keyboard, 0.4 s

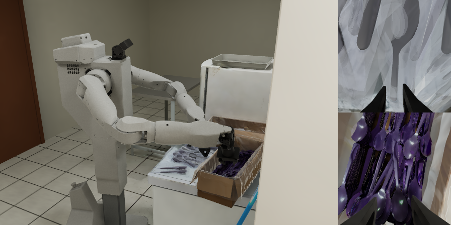R 297 741 1296, 20 90 39, 95 -8 -31, 42. L 225 883 1649, 11 98 16, 16 -18 97, 20. Base. Head 6 55. Camera 917, 0 34 94, 100 0 0

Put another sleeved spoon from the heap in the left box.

L> a4 f16 w2 i1 j1 x1
